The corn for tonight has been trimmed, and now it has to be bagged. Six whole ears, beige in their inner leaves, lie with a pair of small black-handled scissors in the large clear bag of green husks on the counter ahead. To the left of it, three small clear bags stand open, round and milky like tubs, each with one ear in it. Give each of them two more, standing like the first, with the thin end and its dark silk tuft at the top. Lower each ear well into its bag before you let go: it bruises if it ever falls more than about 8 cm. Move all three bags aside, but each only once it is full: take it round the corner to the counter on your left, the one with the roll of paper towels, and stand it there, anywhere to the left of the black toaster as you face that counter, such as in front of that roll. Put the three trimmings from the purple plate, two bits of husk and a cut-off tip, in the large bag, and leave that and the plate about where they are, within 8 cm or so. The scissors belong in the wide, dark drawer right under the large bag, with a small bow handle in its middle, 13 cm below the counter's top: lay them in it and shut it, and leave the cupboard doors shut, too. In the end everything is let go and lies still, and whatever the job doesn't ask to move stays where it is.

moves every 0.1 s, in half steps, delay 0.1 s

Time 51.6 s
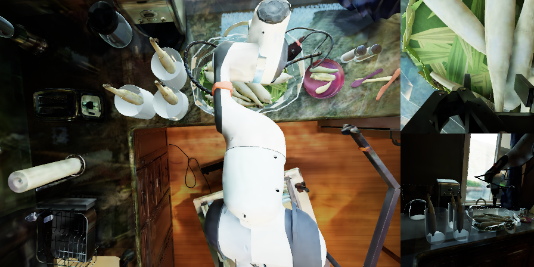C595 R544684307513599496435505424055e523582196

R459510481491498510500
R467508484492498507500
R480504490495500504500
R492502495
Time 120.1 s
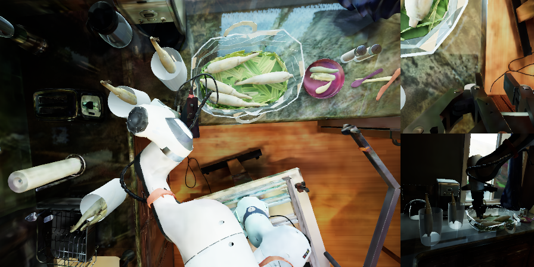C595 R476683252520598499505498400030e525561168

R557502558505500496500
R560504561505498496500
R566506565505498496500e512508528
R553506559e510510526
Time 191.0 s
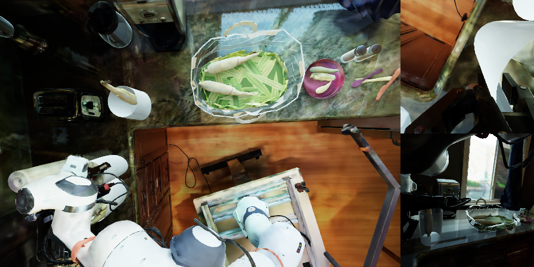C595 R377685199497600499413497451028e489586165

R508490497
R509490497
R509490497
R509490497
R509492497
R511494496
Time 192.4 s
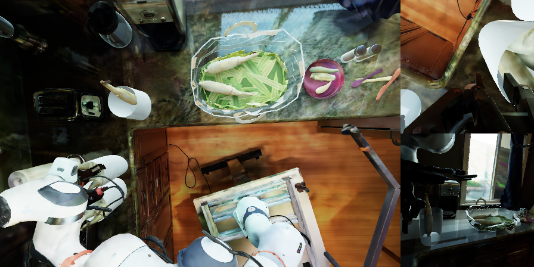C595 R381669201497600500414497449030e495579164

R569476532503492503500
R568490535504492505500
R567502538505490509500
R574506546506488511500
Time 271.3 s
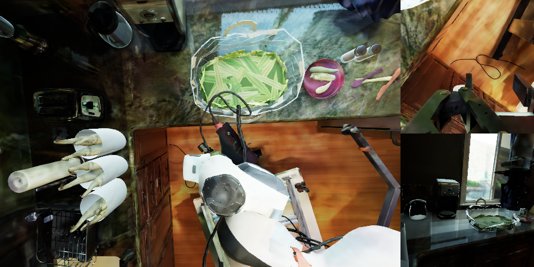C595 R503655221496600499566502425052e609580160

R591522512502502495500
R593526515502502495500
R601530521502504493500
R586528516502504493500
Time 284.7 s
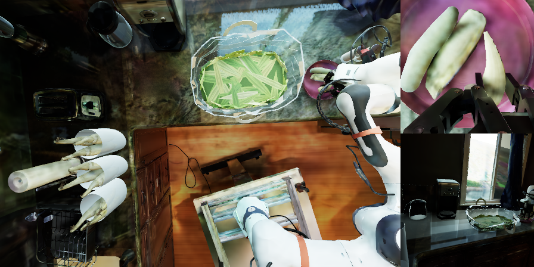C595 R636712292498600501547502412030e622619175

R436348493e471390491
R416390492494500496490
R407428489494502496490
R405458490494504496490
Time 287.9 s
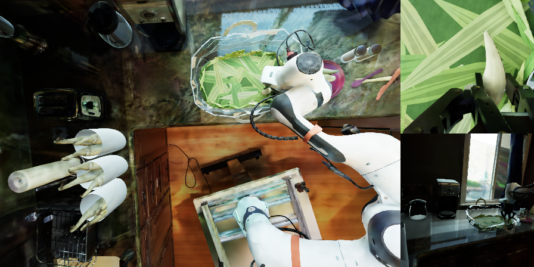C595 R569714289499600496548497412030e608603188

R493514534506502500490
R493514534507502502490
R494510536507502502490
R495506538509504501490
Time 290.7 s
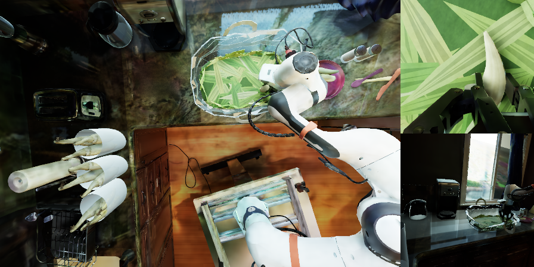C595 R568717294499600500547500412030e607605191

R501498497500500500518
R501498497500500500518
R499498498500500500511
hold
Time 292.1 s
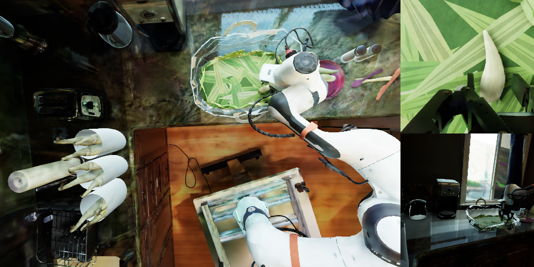C595 R568717294499600500547501412048e607605190

R514368493497524491500
R544366493496530489500
R571376498495536485500e465414472
R594418500493534488500e470438483
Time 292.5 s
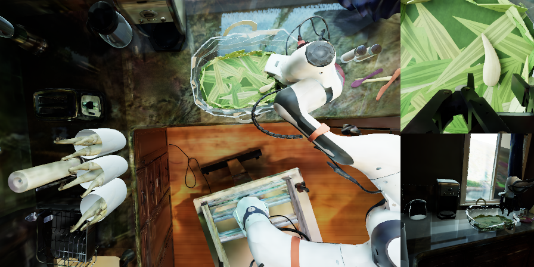C595 R570698297501600504536503407048e606597186

R603452508494530489500
R603478514493526492500
R600496517494524494500
R596506518494524496500
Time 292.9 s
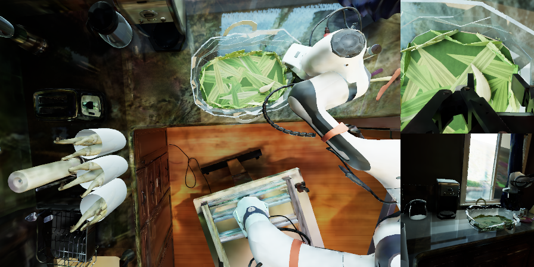C595 R585690298507600504523502403048e604590183

R593508522494522496500
R590510525495522498500
R589512527493522498500
R586514531493520498500e488532538
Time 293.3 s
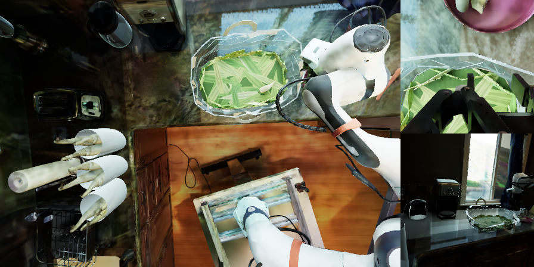C595 R600690300511599503514502401048e605592184

R584518533493520498500e486536543
R584520533494520500500
R582518534494518500500
R584520531494518502500
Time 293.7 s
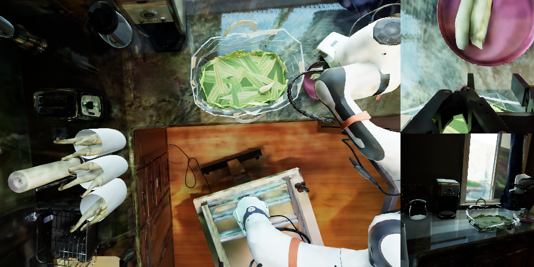C595 R615691304515599503503502400048e604594186

R584522531494518502500
R579524529492516503500
R556524525492512503500
R546524522492510503500
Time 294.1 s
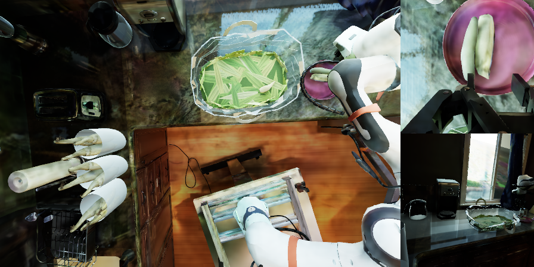C595 R627691307517599502495503400048e605598189

R537524521492508503500
R536522517492508503500
R533522514492506503500
R527522511492506503500
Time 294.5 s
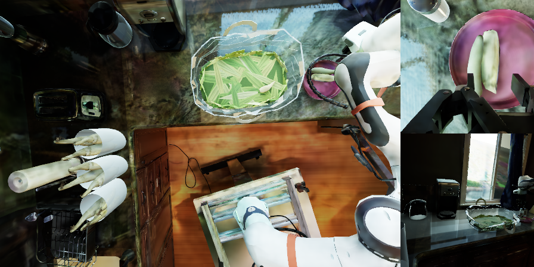C595 R635692310518598502490503401048e604603193

R522522509492504503500
R517522507492504503500
R515522505492502503500
R515522505491502503500
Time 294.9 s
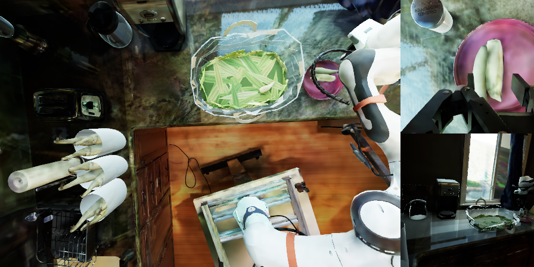C595 R639693311518598501487504401048e604606194

R514522503491502503500
R510520503492502503500
R503522501492502503500
R499520498492500503500
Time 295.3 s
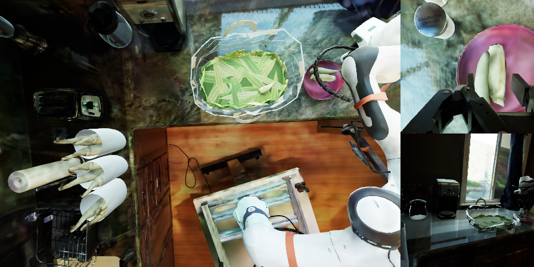C595 R642693312518598501486504401048e603608196

R497520497491500503500
R497520497491500503500
R497520497491500503500
R496518499495500504500
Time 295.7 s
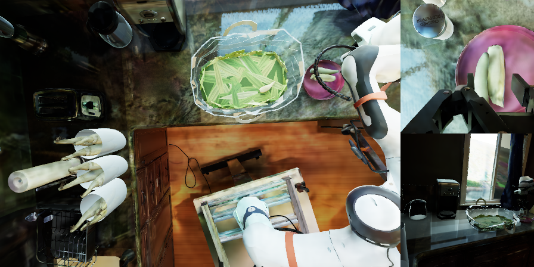C595 R642693311518598499486502401048e603609197

R499510503
hold
R504496499
R501494497
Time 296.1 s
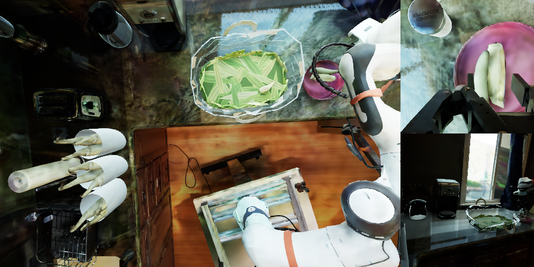C595 R641696312517599498486500401048e602611198

R499496498
hold
hold
hold
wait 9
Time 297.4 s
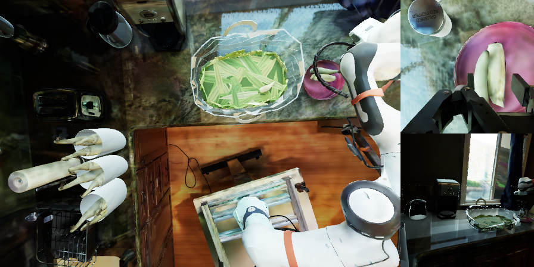C595 R641696312516599498486500401048e602611198

hold
hold
hold
hold
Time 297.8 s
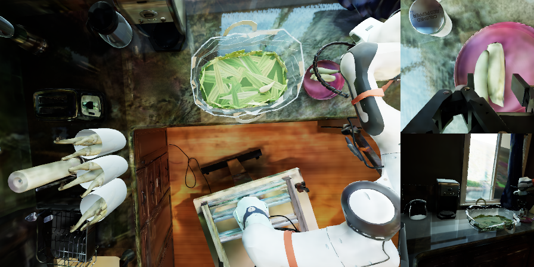C595 R641695312516599498486500401048e601611198

hold
hold
hold
hold
R504530505500502500490
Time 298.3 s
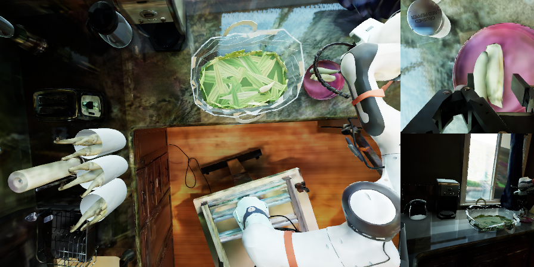C595 R642695311516599497486500401048e602611198

R509558507500504500490
R509558507500502500493
R511572513
R513574519504502499500
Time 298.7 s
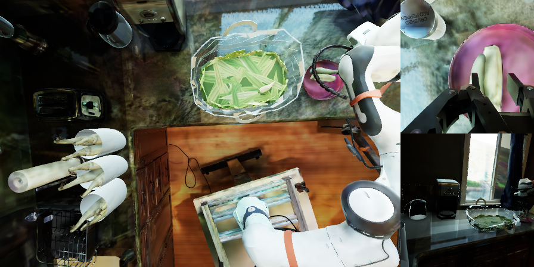C595 R642699310516599496485498401038e602612198

R514572522
R515564524
R515554524
R515546524
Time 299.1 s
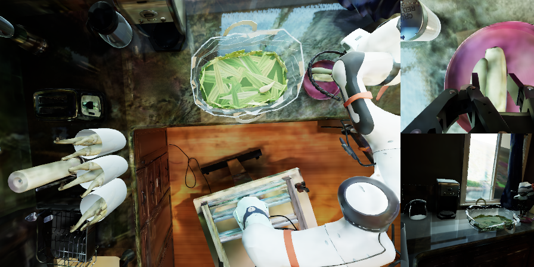C595 R643708309515599496484498401038e603616199

R514538522
R514536522
R514534522
R514534522
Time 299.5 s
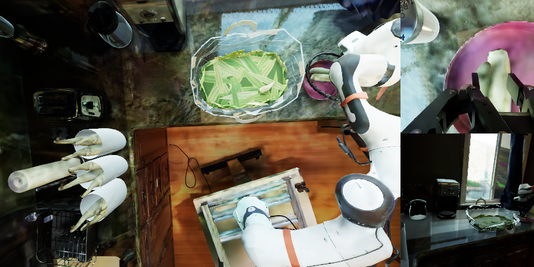C595 R643712309515599496484498401038e603619199

R514536522
R514532521
R512526521
R512520521
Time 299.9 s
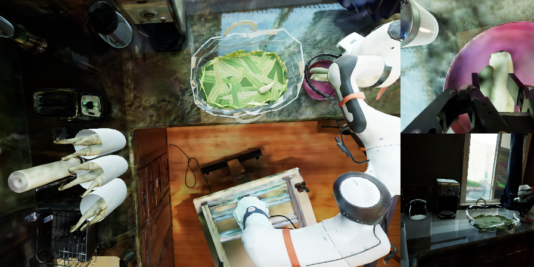C595 R644715310515599496484498401038e603621200

R512516521
R509516520
R509516520
R511516517
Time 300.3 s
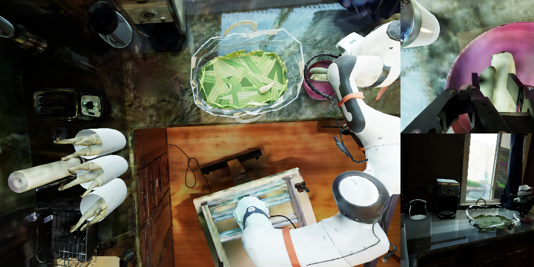C595 R644716310515599496484499401038e602622200

R511510513
R509508507
R507508502
R506508498
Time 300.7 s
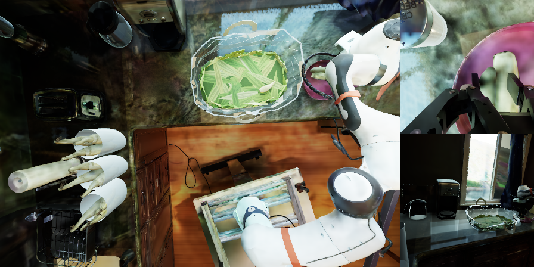C595 R645716312517598497484500401038e601624202

R503508497
R503508497
R503508497
R502506495500500500462
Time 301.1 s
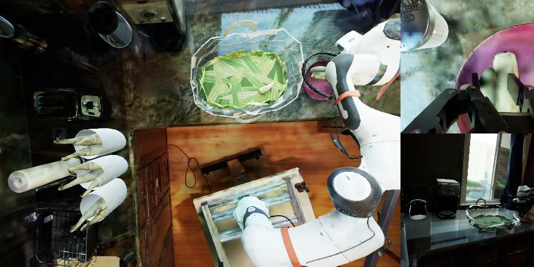C595 R645716313517599498483500401038e601624202

R502508495498500501462
R501508496499500503466
R498510494499498503476
R495512493499498503484
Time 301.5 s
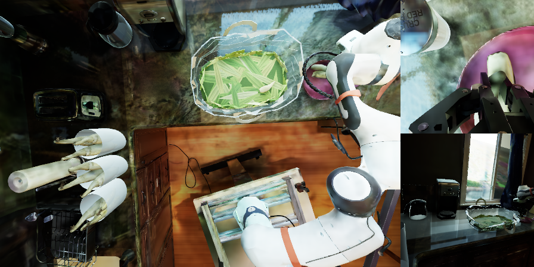C595 R646716313517598498483501401016e601624202

R495510491499498503484
R495510491499498503484
R497510491
R497510491
R497510491
R497510491
R496476489
R496440489
R494392489
R493346488
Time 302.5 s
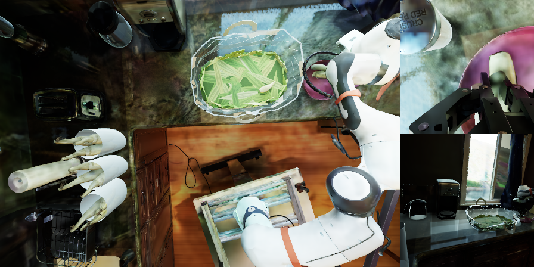C595 R646715314518598499484502401016e600623202

R472318482
R470354477492500503490
R449360472492500503490
R427402469491500503490
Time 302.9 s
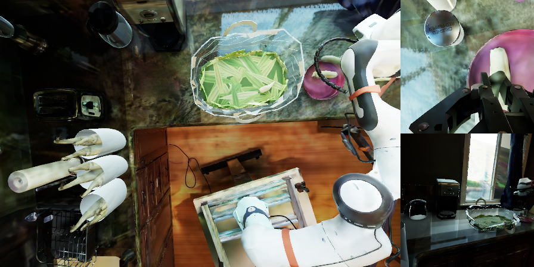C595 R645695316518598501483504401016e599615201

R407428468491500503490
R396444465492502503490e489410470
R416458462492502501490e492420471
R418468462493504498490
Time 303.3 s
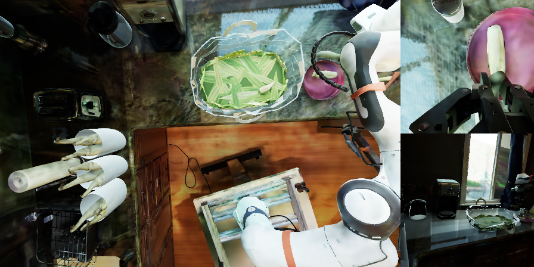C595 R635687318516599501485503401016e598609201

R419478463494504496490
R409486467495504498490
R423488470495504498490
R420486472
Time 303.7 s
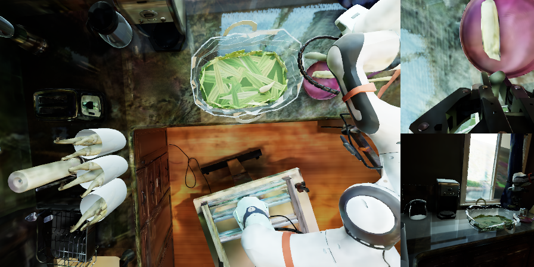C595 R621686316515599499485501401016e596603200

R414484474
R406486475
R418482474
R416482475e476446485
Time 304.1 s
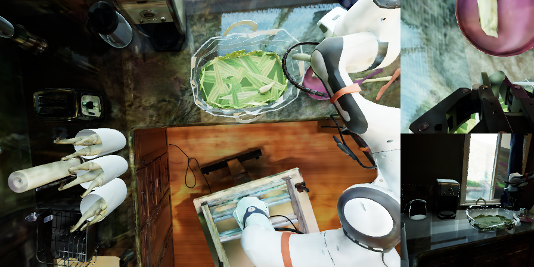C595 R610688317515599498485500401016e594601200

R414484474
R409486473
R428486473498504494490
R432496471498504494490
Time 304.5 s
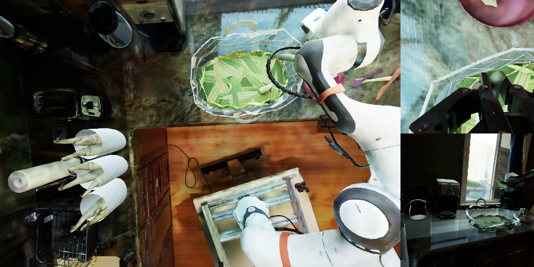C595 R595690317514599498485500401016e591599201

R433508473498504494490
R427518473498504494490
R446512475498504494490
R456526478500504494490
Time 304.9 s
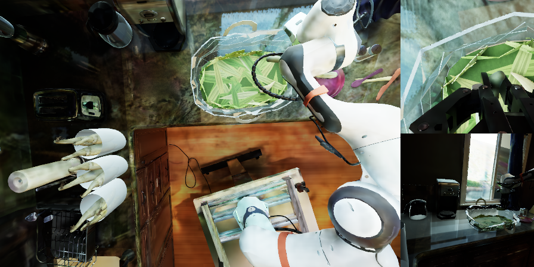C595 R585693317514599498485500401016e588599202

R467540480501504496490
R472552480
R479544482e489496504
R486542486e489498504
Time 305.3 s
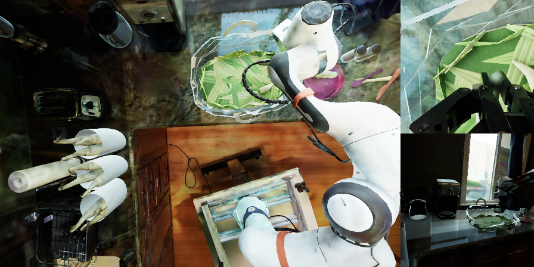C595 R578700316515599497485500401016e586600204

R493534488
R497526486
R499522485
R500516487
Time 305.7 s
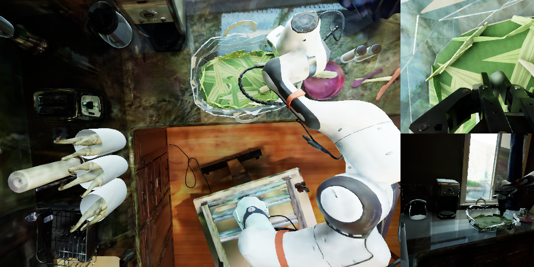C595 R576709315515599497485500401016e585603206

R500512489
R500508489
R500506489
R501506491
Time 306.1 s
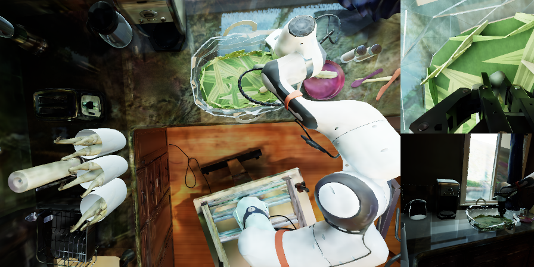C595 R576713315515599497485499401015e585605207

R501504491
R501498491
R502492493
R502488493
